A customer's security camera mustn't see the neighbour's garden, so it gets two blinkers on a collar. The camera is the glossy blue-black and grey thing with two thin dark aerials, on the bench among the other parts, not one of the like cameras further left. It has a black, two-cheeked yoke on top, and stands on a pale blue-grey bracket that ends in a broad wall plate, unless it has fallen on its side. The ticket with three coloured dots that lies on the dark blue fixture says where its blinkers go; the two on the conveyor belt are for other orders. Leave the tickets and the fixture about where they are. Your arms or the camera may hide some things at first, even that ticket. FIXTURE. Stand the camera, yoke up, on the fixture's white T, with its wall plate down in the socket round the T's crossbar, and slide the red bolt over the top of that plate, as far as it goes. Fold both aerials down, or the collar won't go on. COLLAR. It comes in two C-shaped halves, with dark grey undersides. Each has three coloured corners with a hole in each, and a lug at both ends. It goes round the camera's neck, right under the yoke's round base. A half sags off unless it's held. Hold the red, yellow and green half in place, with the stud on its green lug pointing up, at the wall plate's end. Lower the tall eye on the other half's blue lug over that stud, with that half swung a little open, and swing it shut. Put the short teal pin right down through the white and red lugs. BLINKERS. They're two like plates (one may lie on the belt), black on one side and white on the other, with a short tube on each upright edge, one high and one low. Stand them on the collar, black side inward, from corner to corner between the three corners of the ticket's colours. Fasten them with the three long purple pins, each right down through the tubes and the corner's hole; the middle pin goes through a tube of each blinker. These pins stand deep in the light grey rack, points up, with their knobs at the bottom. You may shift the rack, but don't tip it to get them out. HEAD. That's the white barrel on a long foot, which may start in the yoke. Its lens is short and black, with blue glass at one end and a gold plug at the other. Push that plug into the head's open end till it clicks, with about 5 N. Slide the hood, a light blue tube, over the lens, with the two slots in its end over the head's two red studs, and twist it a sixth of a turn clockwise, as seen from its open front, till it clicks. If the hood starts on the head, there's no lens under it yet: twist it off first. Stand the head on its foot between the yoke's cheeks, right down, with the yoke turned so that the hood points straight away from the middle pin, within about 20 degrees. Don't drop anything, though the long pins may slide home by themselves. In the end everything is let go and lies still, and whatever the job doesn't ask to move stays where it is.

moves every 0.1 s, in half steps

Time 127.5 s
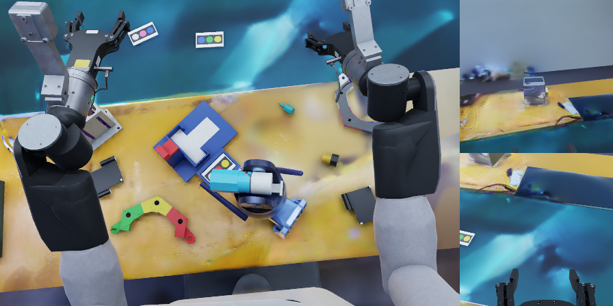C575 R544677364482559579597498524070e570669239 L435642353505525597600500494071e435670221

R501496504509498491469 L525508483500512500492
R505490509518496484470 L549514467498524502492
R503494507516496484481 L548518462497524504494
R505494505517496482500 L550518463498524502500
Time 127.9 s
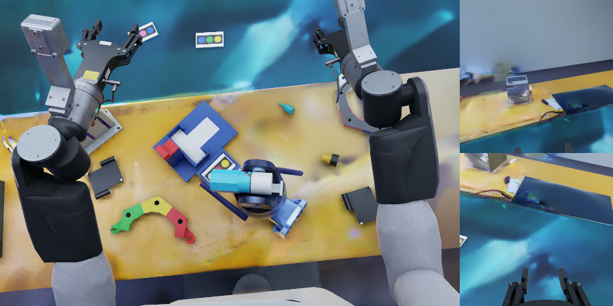C575 R545675366485551585596486525041e573669236 L443644348520526595598501480063e431670216

R505492507521496481500 L554520459498526502500
R505496505517496482500 L548518464498522502500
R504498503517496482500 L546520460498524502500
R506492503521496479500 L553520455498530502500
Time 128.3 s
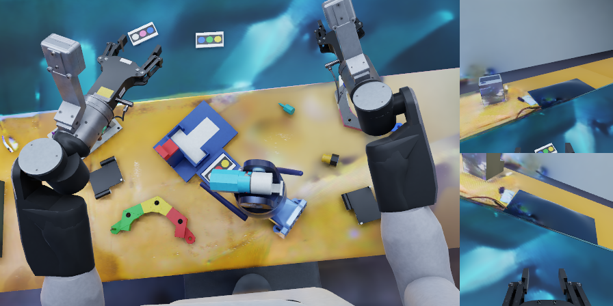C575 R546672367489539592592469524041e576668233 L454647340537527589592501462063e426669210

R504500501514496484500 L537518465497524504500
R504500499517496482500 L538518463497524504500
R506492499523496477500 L547522454498530502500
R503502494514496484500 L533518466498522502500
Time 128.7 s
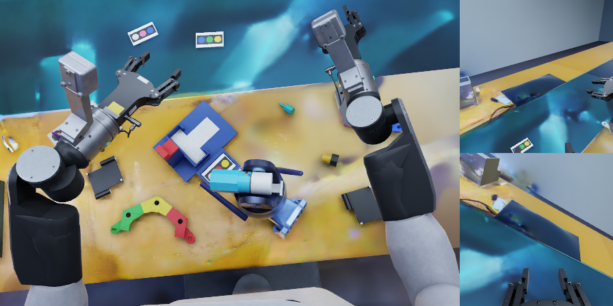C575 R546669368491526596586454521041e580668230 L463650332553528580583502445063e419666205

R505502493514496484500 L529522464498522502500
R507492493523496477500 L541524451498532502500
R503502492514496486500 L525522467497520504500
R504502488512496486500 L521520469497520504500
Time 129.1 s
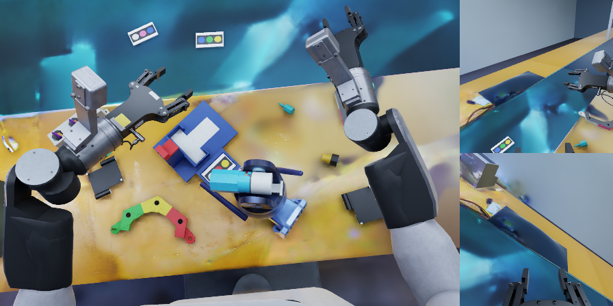C575 R547667366490514598580442516041e584667227 L469654324565529570573502431063e414663202

R506490487523496477500 L531522452498532502500
R507494481526494473500 L528528445496536501500
R505498477524494473500 L524530447495536503500
R508494473526494473500 L520530446497536504500
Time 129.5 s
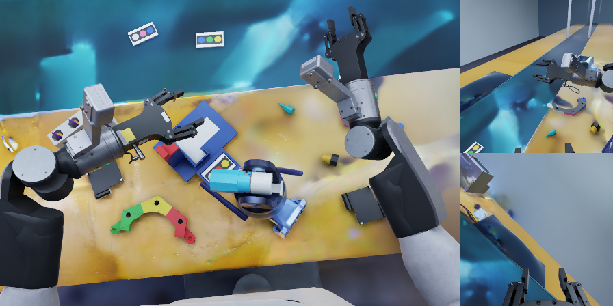C575 R548663363488496599567426505041e589665223 L476659313581531550552501415063e407659202

R504496470526494475500 L518526448497536504500
R507498467526496473500 L511526449495536503500
R505496464526494473500 L505524450497536504500
R506496460524494473500 L499524449497536504500e454462522
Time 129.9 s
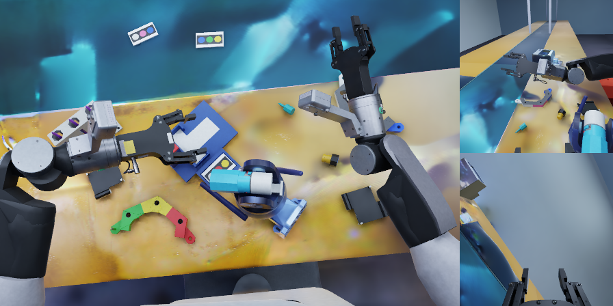C575 R549660356482478596552415490041e594662220 L478663301591533526527500404063e401655205

R506494458524494473500 L497524449498536502500e452456527
R505494454526494475500 L489530450497536504500
R507494452526494473500 L487528450497536504500
R505498452522496475500 L486522456497532504500e473468531
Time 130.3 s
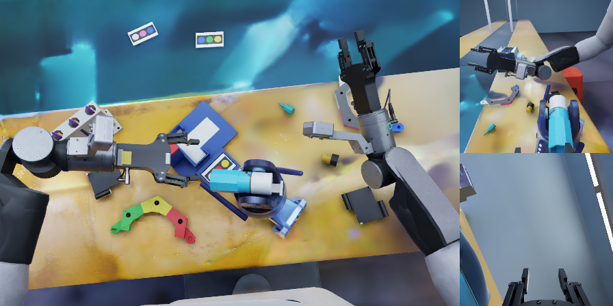C575 R550657346472463589536410474041e600658217 L477668290594534500501499400063e395648210

R506498458519496480500 L487518464497528504500e463454531
R503500464514496484500 L486518468499522504500
R503502480507498491500 L492510485500512502500
R502500484507498493500 L497504495e480468515
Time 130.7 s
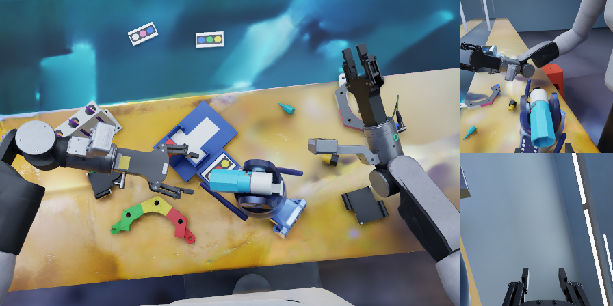C575 R551656340467457584528410466041e603656215 L476671285593535488488498401063e389642215

R503498482509498491500 Le480468513
R503502482507498491500 L496502499
R502502484505498493500
R502500486505500493500
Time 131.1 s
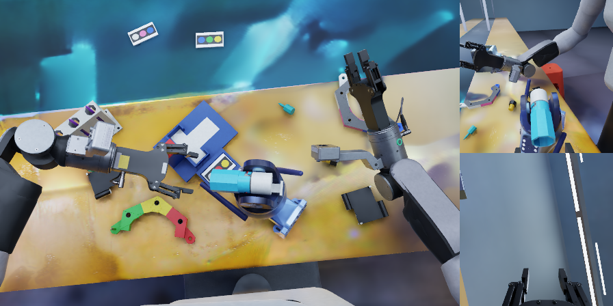C575 R551655337463455581524411461041e604655215 L475671285593536488488498401063e387638216

R502498486507500493500 Le482470512
R502498486507498493500 Le480464513
R503500490 L496504499
R503502496
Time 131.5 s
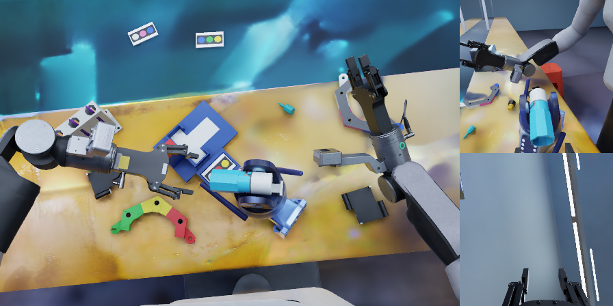C575 R551655335461453579521412458041e605654214 L475671285592536487487498401063e385635217

hold
hold
hold
hold
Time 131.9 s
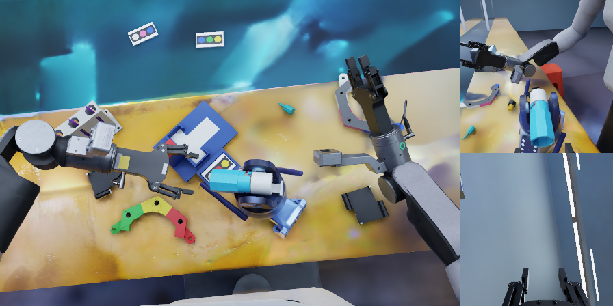C575 R551655335461453579521412458041e605654214 L475671285593536488487498401063e385634217

hold
hold
hold
L527510496
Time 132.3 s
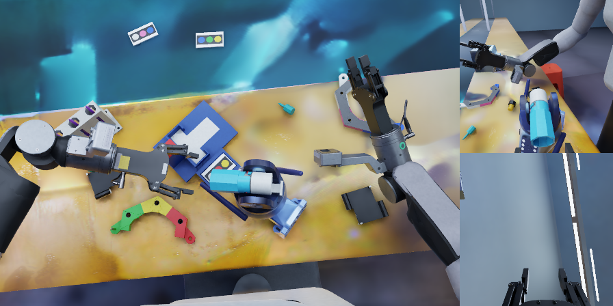C575 R551655335461453579521412458041e605654214 L476671285593536488488498401063e385634218

L548520493
L546516486
L538514489498500498500e503502508
L534514491e501498510
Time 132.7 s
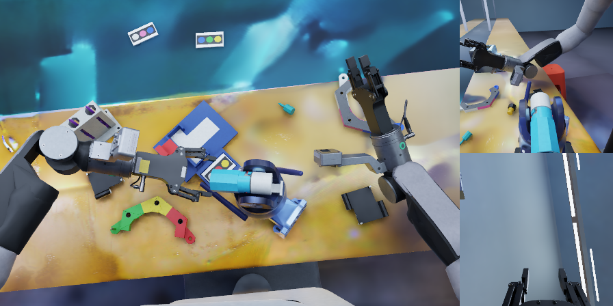C575 R551655335461453579521412458041e605654214 L484675284593535489489498401063e387637219

L528512490
L523510493
L519506497
L517506496
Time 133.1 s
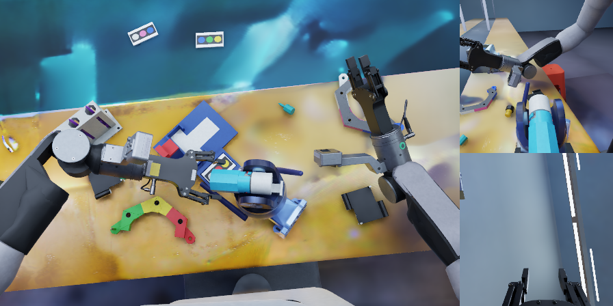C575 R551655335461453579521412458041e605654214 L488676283593535488488498401063e387638220

L515506496e499494508
L515506496e497494510
L513506496
L514504498
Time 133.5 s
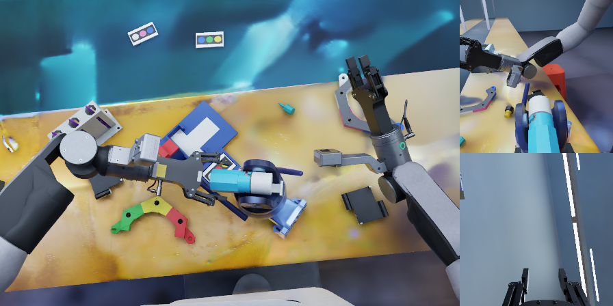C575 R551655335461453579521412458041e605654214 L491678282593535488488498401063e387637222

L510502497
L504500499
hold
hold
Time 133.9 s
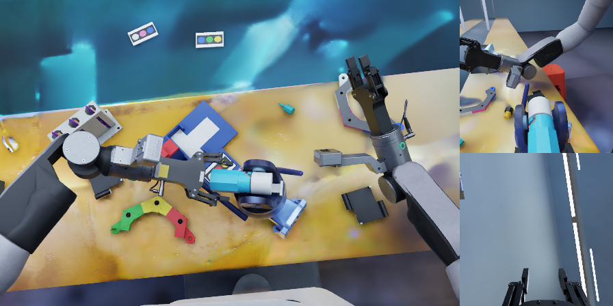C575 R551655335461453579521412458041e605654214 L492678282593535488488498401063e388638222

L500500498500500500460
L500500498500500500460
L500500500500500500460
L500500500500500500460
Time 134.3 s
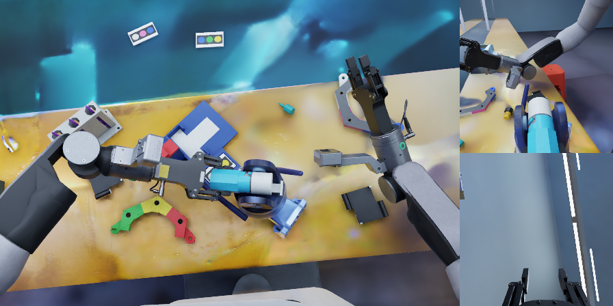C575 R551655335461453579521412458041e605654214 L492678282593535488488498401042e388638222

L500500500500500500460
L500500500500500500460
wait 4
R490504488506492487500 L498480502
R479506477510486473500 L496460501
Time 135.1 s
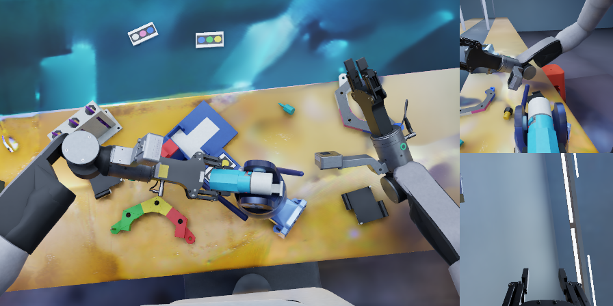C575 R549655333455453576516412456041e607652215 L492676282593535488488497401042e387637222

R481510477510484469500 L479444507
R481508477510484471500 L460440508
R488508486505490479500 L464456509
R488506488505490482500 L464460497502490502490
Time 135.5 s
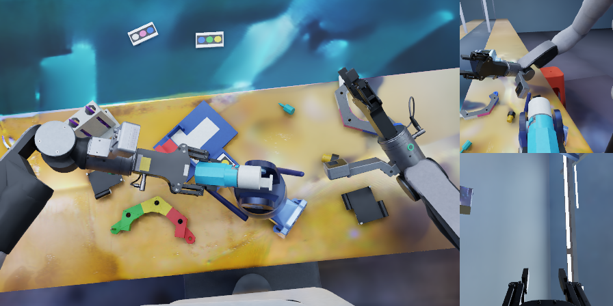C575 R546656329440459568504413451041e612647217 L485666283593535490490498401042e383630219

R484506484507488479500 L458452482500482502490
R484504484507488479500 L451454477499482504490
R486504484507488479500 L448468468501480504490
R482504481509486477500 L442478465501474504490
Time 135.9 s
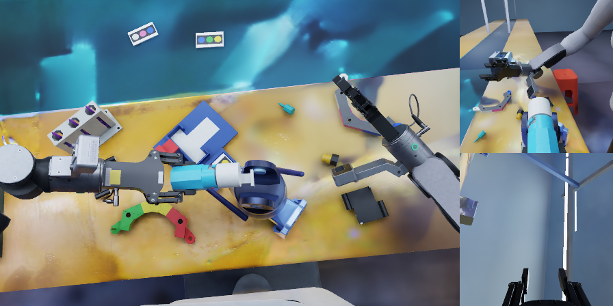C575 R543658325428466560495416446041e615642219 L476657279593536505506499400042e377611208

R484504484509488479500 L445486460497476506490
R486502486507488481500 L441500463497478506490
R484504484507488479500 L434512464497480506490
R484504484507488479500 L430520466497478506490
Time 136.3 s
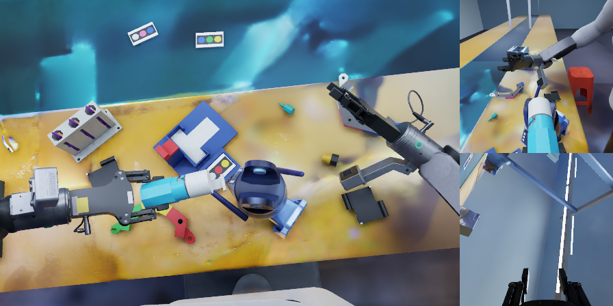C575 R539659321418474552488420441041e619638221 L463656273590538520522500402042e378585200

R489502490504494486500 L455514477497484504490
R491500491504494486500 L456518480495488503490
R486504484507490483500 L446522480500486502490
R486506484507488479500 L432532478499482504490e512474484
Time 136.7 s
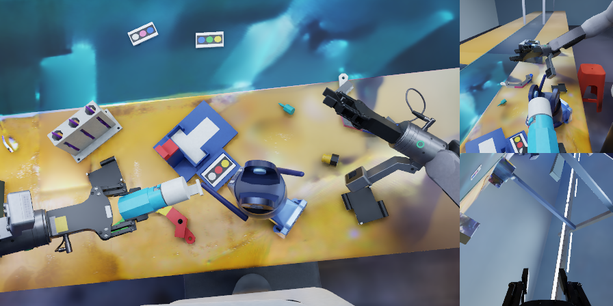C575 R537659318413482546482425437041e621633222 L453660268587540529532500405042e381575198

R491502491504492486500 L454524483498488502490e506490485
R491500491506492487500 L455520491500488500490
R486504486507490481500 L445526488502486500490
R484504486507490479500 L434538482499484504490
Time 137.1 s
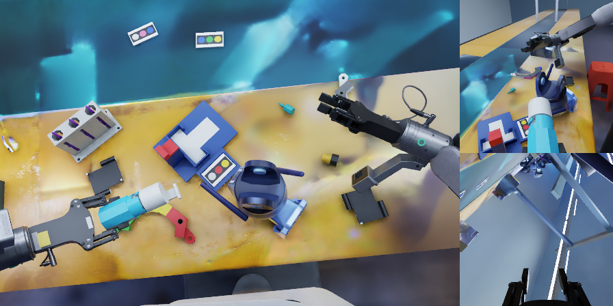C575 R535660316409490540478429433041e623630224 L444664266584540536539500408042e381573196

R490502488504492486500 L455528488498490502490
R490502488504492486500 L455528490498490502490
R488504486507490483500 L447532486500488500490
R486502484507488481500 L438542483500488502490
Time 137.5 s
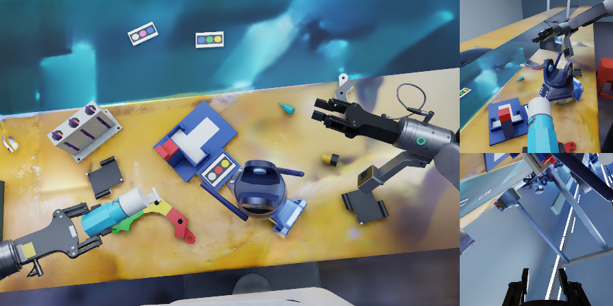C575 R532661313406499534475435428041e624625225 L434670264581541542546501411042e381574197

R489502490504492486500 L459530488498492502490
R489502490506492487500 L459530490498492502490
R486504486507490481500 L449536491500490500490e493528495
R486502484507490479500 L439544487500486502490e491534495
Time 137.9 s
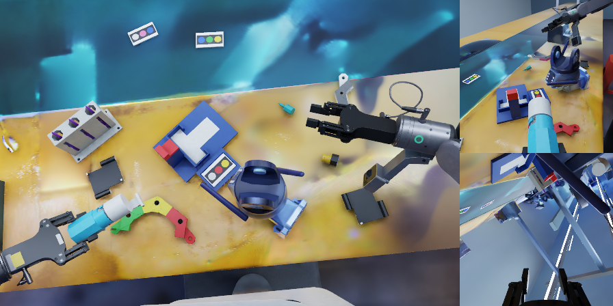C575 R530662310404512527472443423041e625621227 L422679260577543548553500415042e379579197

R490500488506492487500 L460528494502492500490
R489502490506492487500 L460528494500492500490
R488504486507490483500 L451536493502490500490
R486502484507490481500 L441546486500490502490
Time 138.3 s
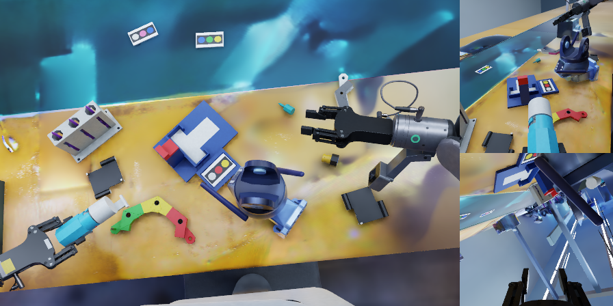C575 R528663307404520522471449419041e626619228 L414684259574542552557502418042e378584197

R489500490504494486500 L459534490498494502490
R489500490504492486500 L461534490500494502490
R488504486507490481500 L451538489502492500490
R486500486509488481500 L443548486498490500490
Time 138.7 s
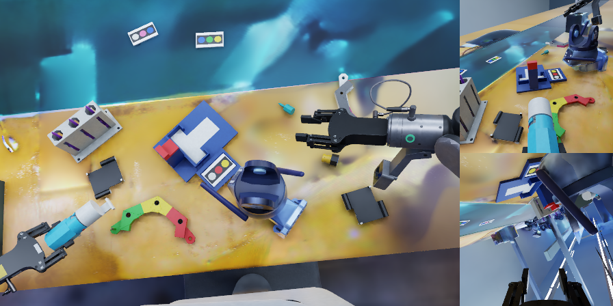C575 R525664304407533516470457415041e627616229 L403693257570543557562502422042e377591199

R490500488506492487500 L463534491498494502490
R489498490506492487500 L463534489500494502490
R488504486507490481500 L451540489502492500490
R484500488509490481500 L444550484498492502490
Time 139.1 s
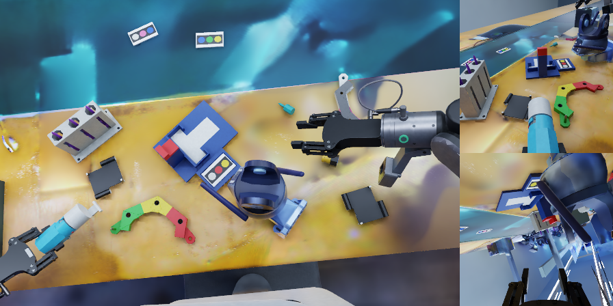C575 R523665301411544511471464411041e626616230 L394700256567543561567502425042e376599201

R485498490506492489500 L463536489498494502490
R482498485507490483500 L485514494
R479504477510484473500
R471498476514482472500
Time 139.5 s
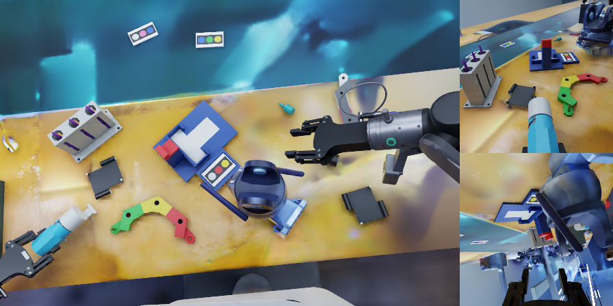C575 R520667297419558506474474407041e625619233 L391703255565544562568502427042e376603201

R471498476514482470500
R473496478512482473500
R472492482511484479500
R478494487508488483500
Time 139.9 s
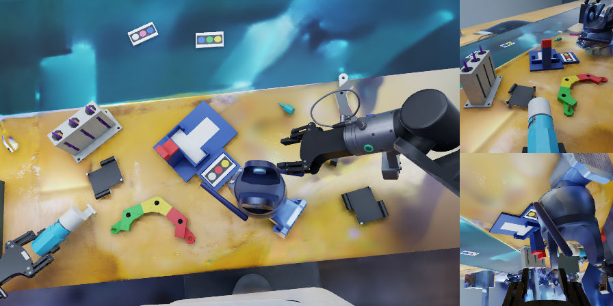C575 R517668293432573503481486403041e622624240 L391703254565544562568502427042e376603201

R485494492505492493500e494490525
R489496494505494493500e499482524
R495502495506494487500
R487498490506492487500
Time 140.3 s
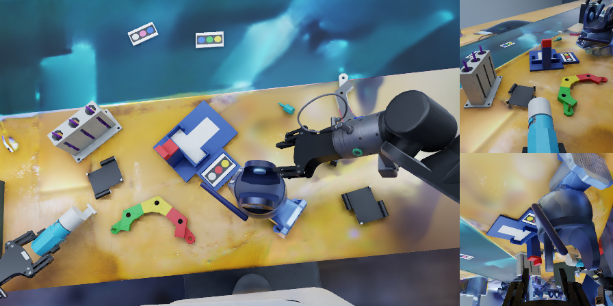C575 R515668291438578502484490402041e621622245 L391703254565544562568502427042e376603201

R486498488506492489500
R486498488506492489500e491484533
R491498493503494494500e497480524
R497496504
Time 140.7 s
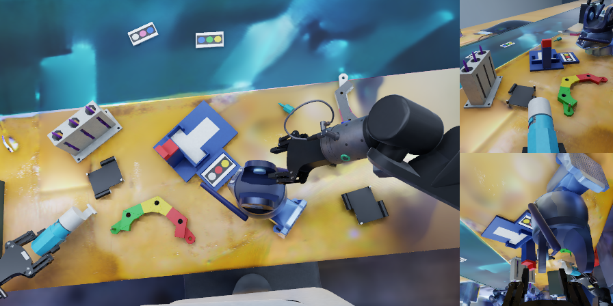C575 R513668289442582501488493401041e619621249 L391703254565544562568502427042e376603201

R501498504
hold
hold
R490516501 L500512500
R482530499 L500520500
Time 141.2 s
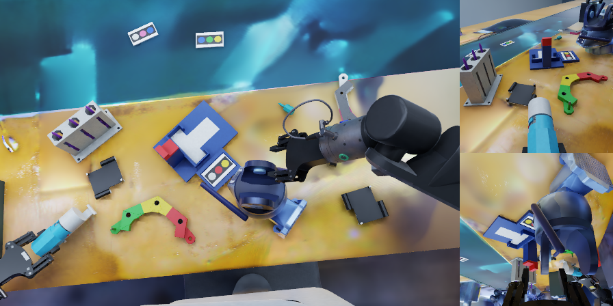C575 R512669289443582503488495401041e619622250 L390704254565544562568502427042e376603201

R479532495 L502520502
R482528495e494494515 L502514502
R484522496e498484516 L502510502
R494516501 L502508500
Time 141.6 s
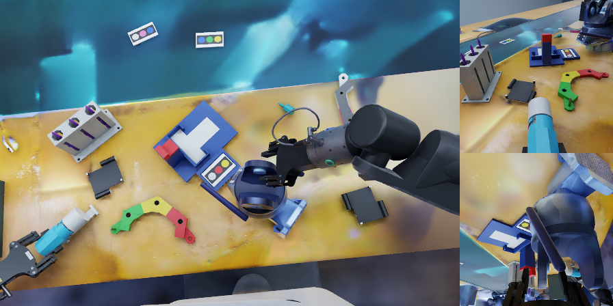C575 R509675288442582502488494401041e617622252 L390707254565544562568502427042e376607202

R493512503 L500508500
R490512501 L502504500
R490512501e496488514
R490514499e498484516
